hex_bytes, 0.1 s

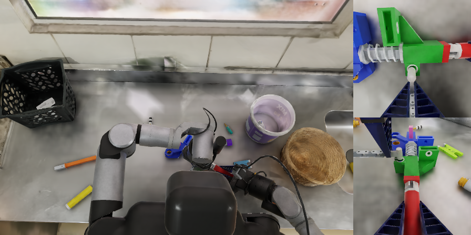R 201 1153 260, -77 43 48, 53 0 85, 24. L 93 1124 275, 0 100 2, 84 1 -54, 9. Camera 1181, 1 92 40, 100 -1 0

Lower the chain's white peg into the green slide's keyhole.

800800800800800800FFF801801812800800800FFF
